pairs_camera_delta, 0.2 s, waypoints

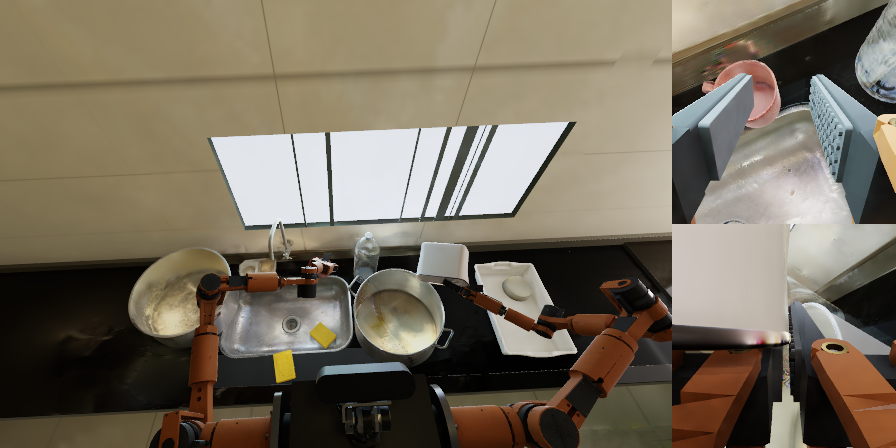R 427 228 1129, -75 -37 54, 45 30 84, 3. L -31 177 1309, 18 7 98, 93 32 -19, 35. Camera 1269, -2 -65 -76

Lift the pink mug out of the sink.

R: position x=+58 y=+11 z=+10 rotation rx=+5.2 ry=+5.5 rz=-0.8 grip=-3 | L: position x=-4 y=+12 z=+42 rotation rx=-1.0 ry=+1.1 rz=-4.3 grip=+2
